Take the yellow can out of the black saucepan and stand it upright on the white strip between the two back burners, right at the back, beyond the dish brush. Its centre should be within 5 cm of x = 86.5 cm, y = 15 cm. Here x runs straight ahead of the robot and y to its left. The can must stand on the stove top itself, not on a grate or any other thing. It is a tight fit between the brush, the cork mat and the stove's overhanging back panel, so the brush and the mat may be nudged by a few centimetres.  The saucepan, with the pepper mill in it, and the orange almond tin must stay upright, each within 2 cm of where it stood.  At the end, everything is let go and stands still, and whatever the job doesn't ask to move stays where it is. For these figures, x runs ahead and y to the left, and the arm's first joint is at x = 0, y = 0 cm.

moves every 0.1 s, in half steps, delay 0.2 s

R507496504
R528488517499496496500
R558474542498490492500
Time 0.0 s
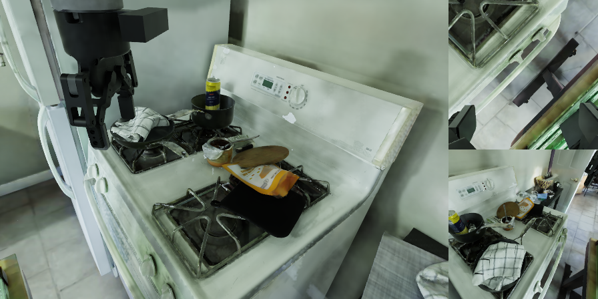C533 R463551333502600501492501400085

R596460572496484487500
R632448612496478480500
R664444659497472476500
R687448709498466471500
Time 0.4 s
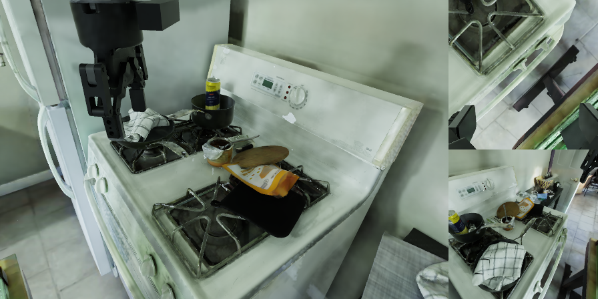C533 R473547341507600500498500400085

R648464676498472478500
R654474716499470473500
R649490759500468471500
R616498716502474477500
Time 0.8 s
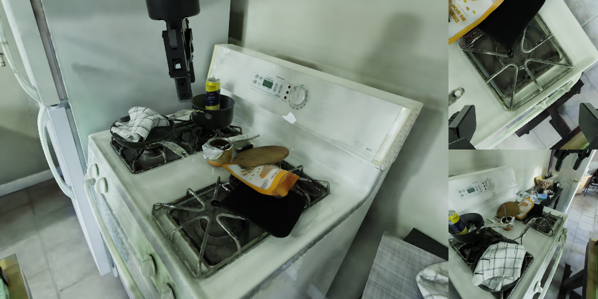C533 R494541363518598501510499401085

R612514767503472474500
R575518703503478480500
R570534757504474478500
R546530697503480482500
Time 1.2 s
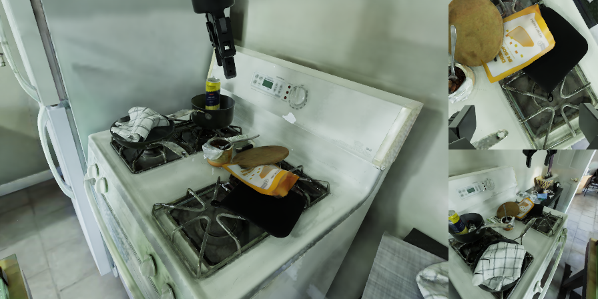C533 R507541389527596504520498402085

R537548754507476479500
R523542697504482484500
R509562749507478479500
R488582784508476479500
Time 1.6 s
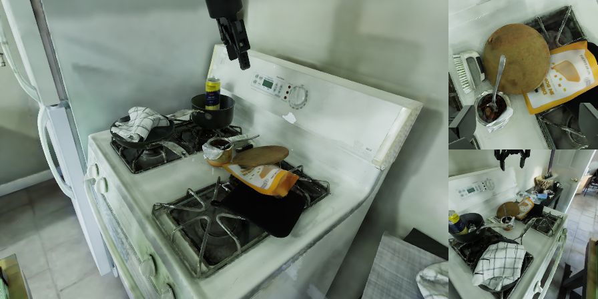C533 R513545419535593509530498405085

R484572735507480481500
R463586754509478481500
R445594749512478482500
R452578695508482485500
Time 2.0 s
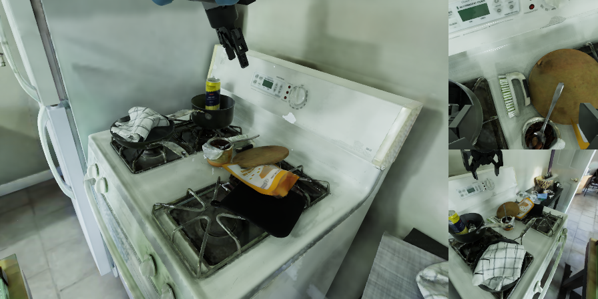C533 R512553449542590516538498408085

R441580686509484487500
R439574659507486490500
R447562628506488492500
R461546588505492494500
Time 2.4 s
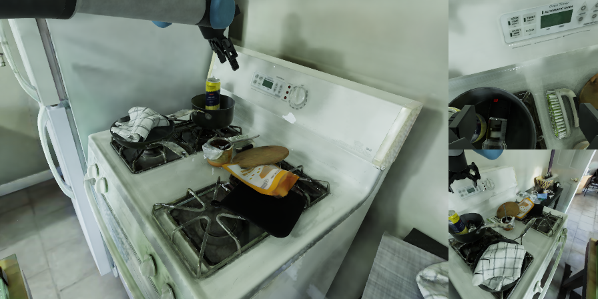C533 R506562472546586522545500411085

R474532555503494495500
R485520529
R492514515
R496510507
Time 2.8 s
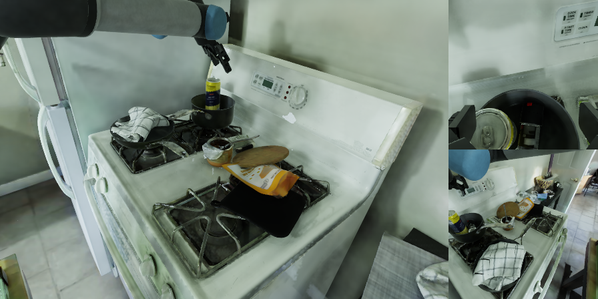C533 R502566480547585525547500412085

R497508503
R497508503
R498506501
hold
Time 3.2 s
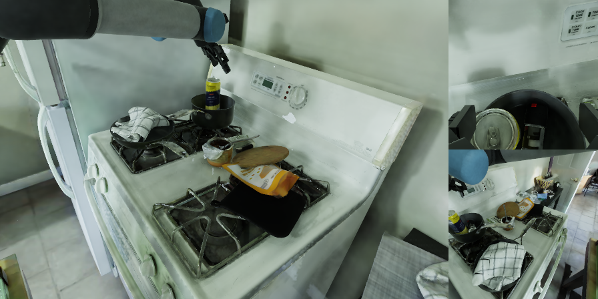C533 R502566481547584526547500412085

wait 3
R493508504499498502500
R486516510499496502500
R480524518499494502500
R475528522499492502500
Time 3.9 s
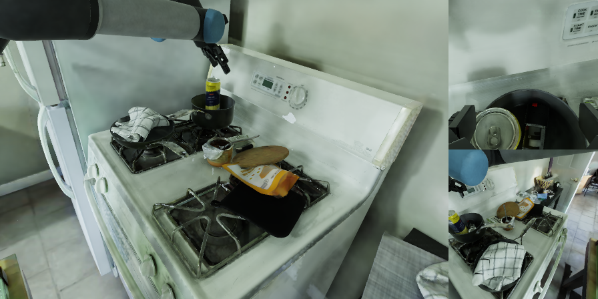C533 R501567481547585525548500412085

R472530527499490502500
R472530527499490502500
R471530529501490502500
R472528527501490502500
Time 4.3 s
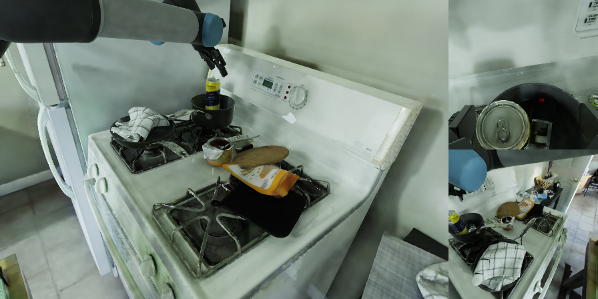C533 R498571484545585526551499414085

R478522523501492502500
R484524517501492502500
R491526513501492502500
R496528509501492502500
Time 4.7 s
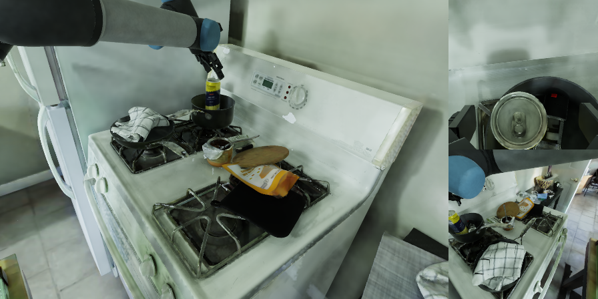C533 R496574486544586528554500416085

R498530507501492502500
R499530504498494501500
R503528503498494501500
R504526501
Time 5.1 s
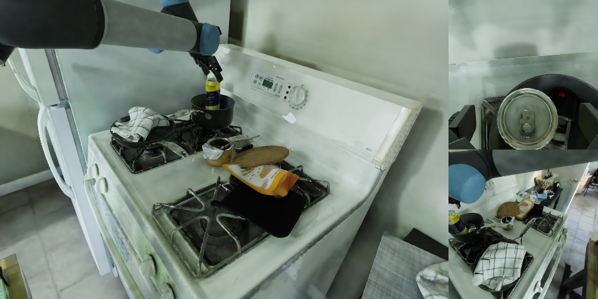C533 R495577488542586529557500418085

R504526501499496502500
R504524501
R504522501501496502500
R504520501
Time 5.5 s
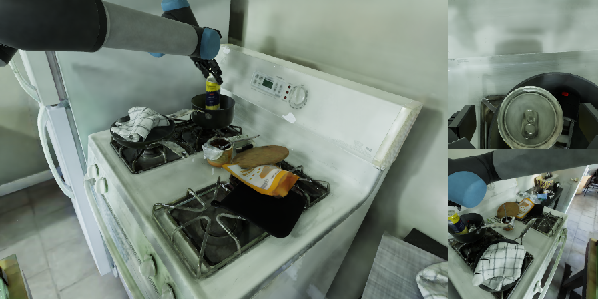C533 R495580488541586529558500419085

R504518499
R504516499500496500500
R506514498
R506514498
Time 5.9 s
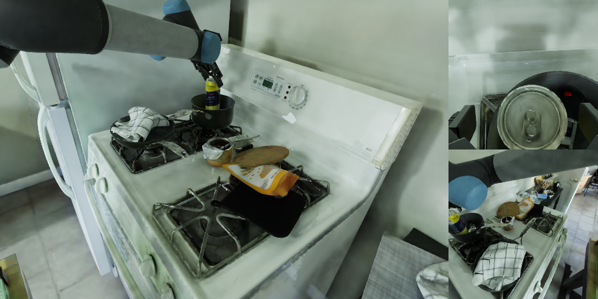C533 R495582489541586530559500420085

R506512498
R504512499
R504512499499498502500
R504512499
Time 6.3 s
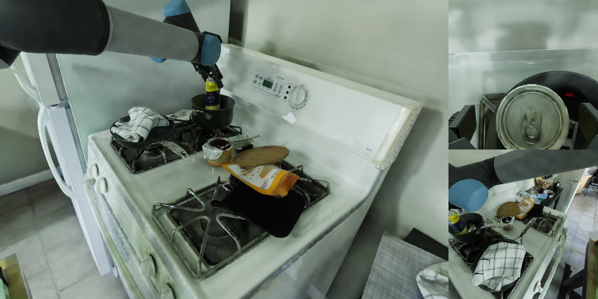C533 R495583489541586530560500420085

R504512499
R506510498
R506508498
R506508498
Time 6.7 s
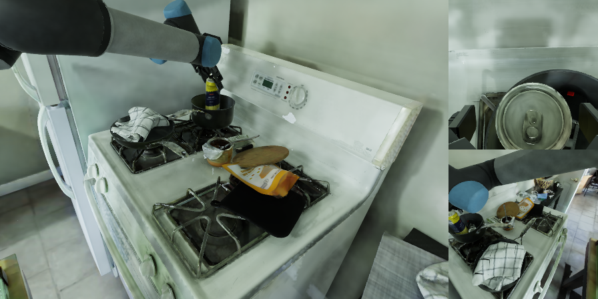C533 R495585489540587530561500421085

R506508498500498500500
R504508499
R504506499
R504506499
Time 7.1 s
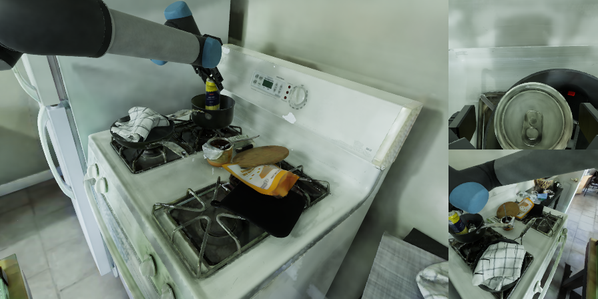C533 R495586489540587530562500421085

R504504499
R504504499
R503502497
R503502497
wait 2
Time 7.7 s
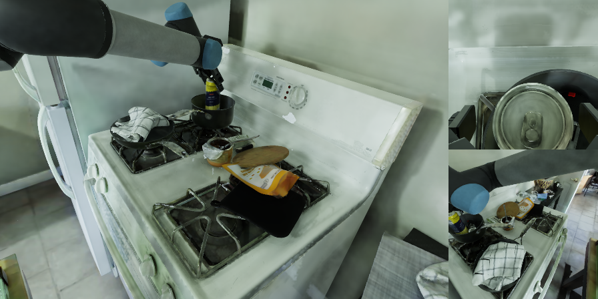C533 R495586489540587531562500421085

hold
hold
hold
R499496502500500500460
R499496502500500500460
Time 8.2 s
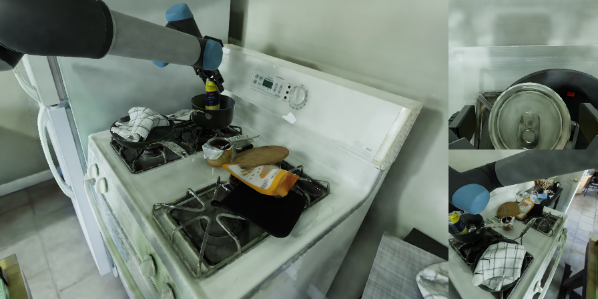C533 R496587488539587531562500421085

R499496502500500500460
R499496502
R501498502500500500460
R500498500500500500460
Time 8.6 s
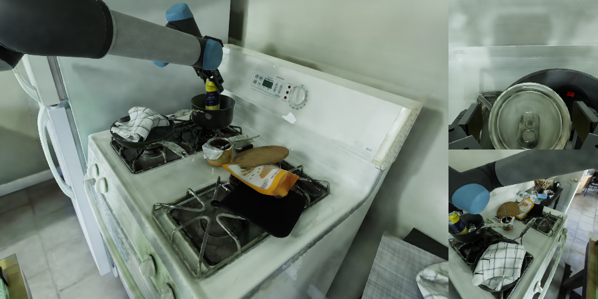C533 R496587488539587530562500421060

R500500500500500500460
R500500500500500500460
R500500500502500499460
R500500500
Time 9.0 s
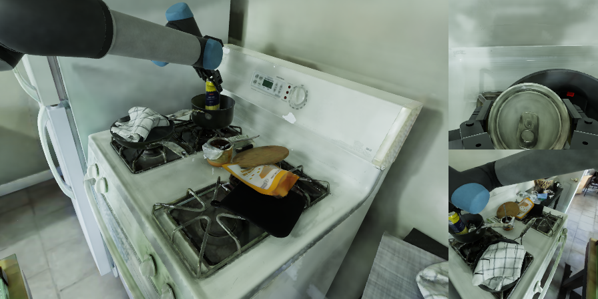C533 R496586488539587530562500421054

hold
R500500500
hold
R499488498
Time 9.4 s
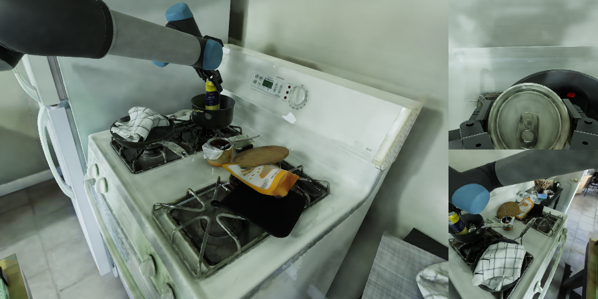C533 R496586489540586531562500421054

R498476499
R498464499
R500452500
R500444500
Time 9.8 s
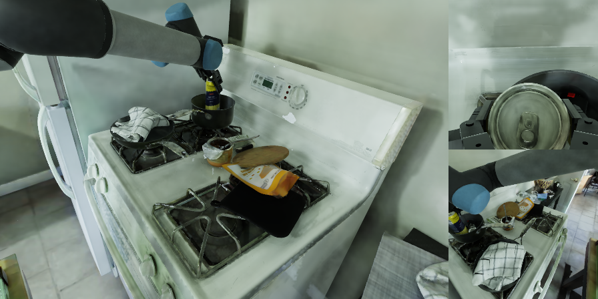C533 R496585488539587531562500421054

R501440502
R501438502
R501438502
R501446502
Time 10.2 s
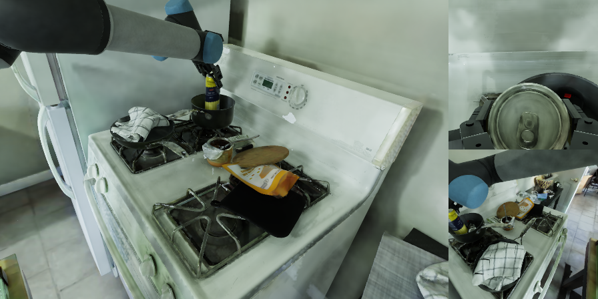C533 R496581488539587531562500421054

R501446502
R501444502
R501442502
R501438502
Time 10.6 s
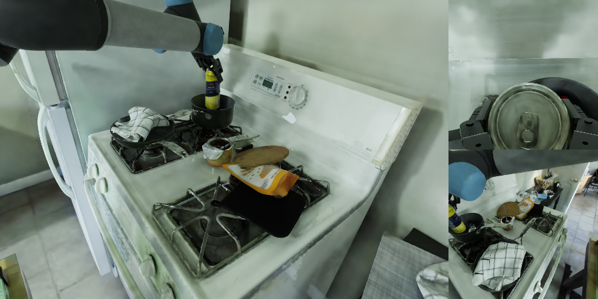C533 R496576488539587531562500421054

R500438500
R500436500
R500436500
R500436500
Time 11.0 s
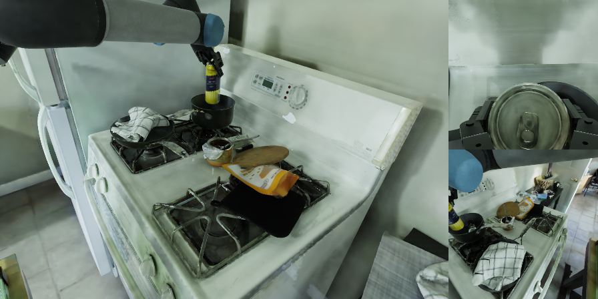C533 R496570488539587531562500421054

R500446500
R500446500
R501444502
R501442502
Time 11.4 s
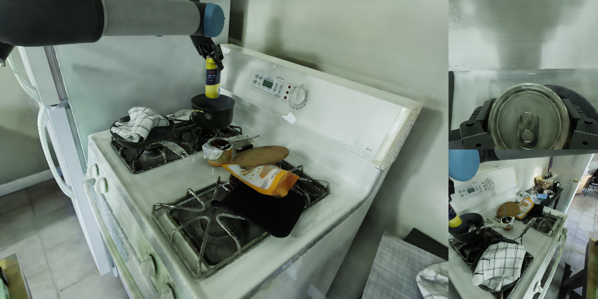C533 R496564488539587531562500421054

R501438502
R500436500
R500436500
R500436500
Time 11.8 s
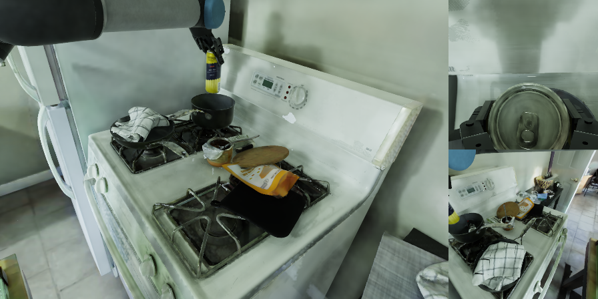C533 R496559489539587531562500421054

R500436500
R500446500
R500458500
R500470500
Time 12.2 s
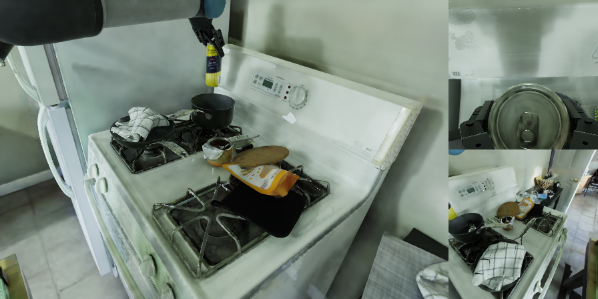C533 R496553489539587531562500421054

R500480500
R500484500
R500488500
R500490500
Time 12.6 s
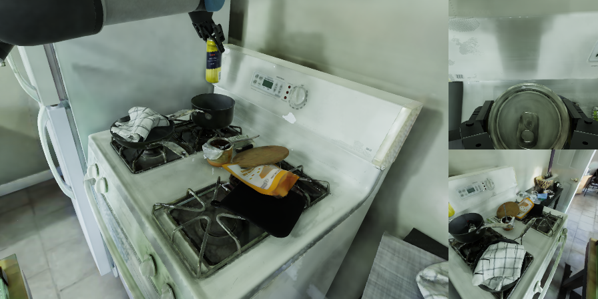C533 R496551489539587531562500421054

R500492500
R500496500
hold
hold
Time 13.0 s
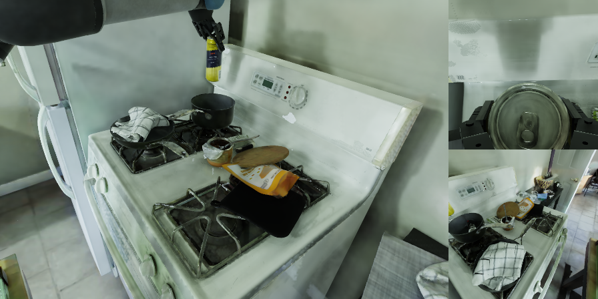C533 R496550489539587531562500421054

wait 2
R512504492
R544512471504500499490
R591524439507500496490
R637540396510500491490
R674552352513500488490
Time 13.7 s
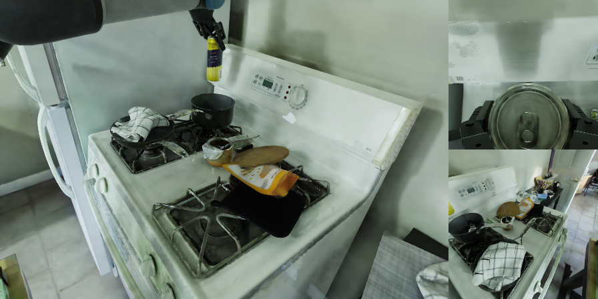C533 R500550486540586532562501421054

R688560315514500483490
R649550345511500487490
R638552327510500485490
R618550323510500485490
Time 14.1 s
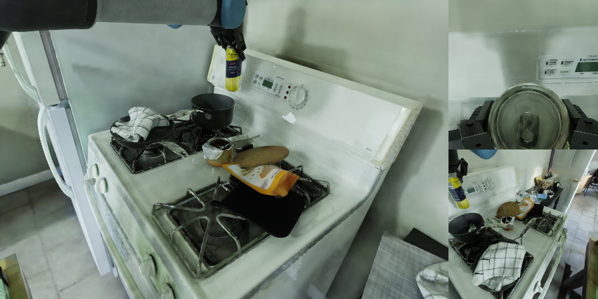C533 R521556468545581537562501422054

R602546325510500483490
R578540351506500486490
R551528394505502490490
R529520435503502495490
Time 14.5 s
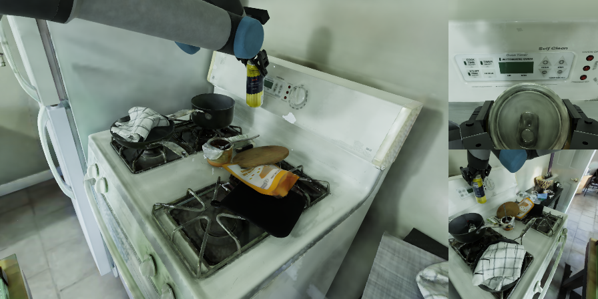C533 R532560450549577540562501422054

R515512465
R507508481
R504508491
R500506494
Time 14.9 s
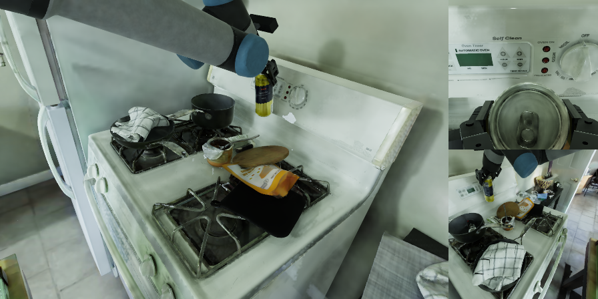C533 R536562443552575541562500421054

R501506496
R499504498
hold
hold
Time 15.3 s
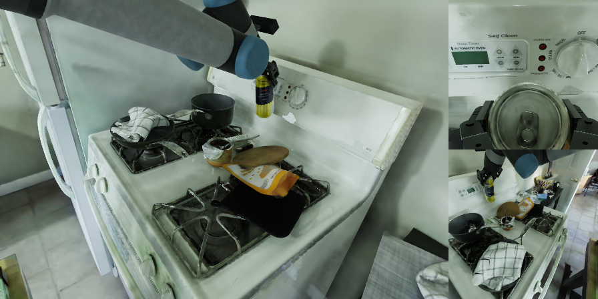C533 R536563442551576540562500421054

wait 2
R503512503
R506522507
R509534508
R511544509
R511550509
